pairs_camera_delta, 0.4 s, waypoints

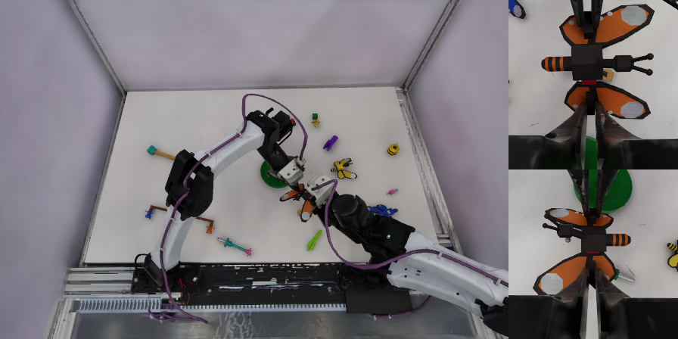R 170 93 872, -49 -38 79, 73 -67 12, 8. L 122 49 923, 62 75 23, -75 65 -13, 8. Camera 968, -3 -48 -88

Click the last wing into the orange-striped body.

R: position x=+0 y=-2 z=-2 rotation rx=+0.4 ry=-0.1 rz=+0.5 grip=-8 | L: position x=+7 y=-1 z=-18 rotation rx=+2.6 ry=+0.3 rz=+0.0 grip=-8
